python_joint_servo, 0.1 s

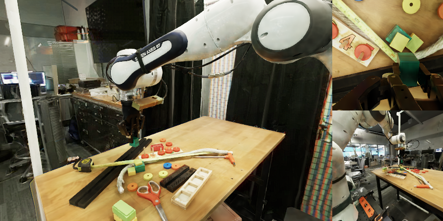R joints 9 32 2 -81 -1 113 -1, 700 126 139, 0 0 -100, -21 98 0, 24. Camera 133 473 423, 70 -66 -25, -69 -72 -3
arm.servo_j([0.156, 0.558, 0.030, -1.416, -0.021, 1.974, -0.022])
arm.gripper.move(0.024)

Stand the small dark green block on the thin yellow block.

arm.servo_j([0.156, 0.549, 0.031, -1.432, -0.021, 1.983, -0.010])
arm.gripper.move(0.000)
